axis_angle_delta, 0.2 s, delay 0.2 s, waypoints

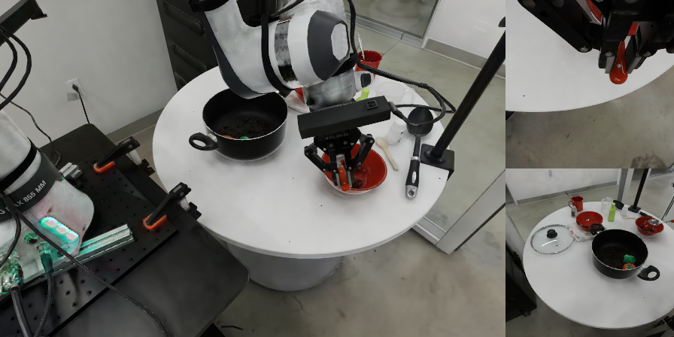R 439 -329 160, -12 -44 -89, 65 -71 26, 16. Camera 65 -463 625, 45 47 -76, 69 -72 -4

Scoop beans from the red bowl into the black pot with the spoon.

position: 0.0 -0.5 0.4; rotation: -0.64 0.73 -0.23 1.7; gripper: 0.0
